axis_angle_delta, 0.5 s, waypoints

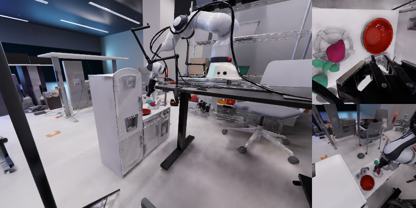R 604 96 158, 3 43 -90, -3 90 43, 24. Camera -240 977 434, 62 -73 -29, -77 -64 0

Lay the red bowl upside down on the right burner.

position: -3.1 0.4 -9.9; rotation: 0.19 0.51 -0.84 4.8; gripper: 2.4
